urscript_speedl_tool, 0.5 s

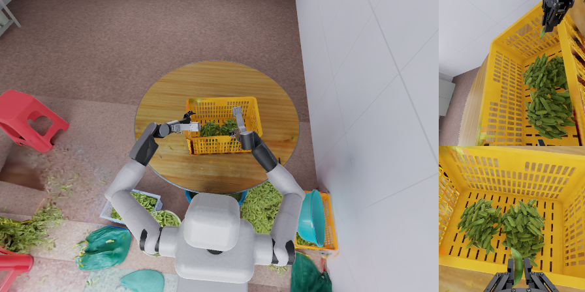R 111 1051 717, -14 73 67, 98 0 20, 14. L -114 1029 768, 54 54 64, 11 72 -69, 70. Camera 1309, 2 86 51, 100 -2 0

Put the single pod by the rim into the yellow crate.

speedl(in_tool([0.046, 0.042, 0.099, 0.00, 0.00, 0.00]), a=5) # right
rq_move(218) # right
speedl(in_tool([0.000, 0.000, 0.000, 0.00, 0.00, 0.00]), a=5) # left
rq_move(0) # left
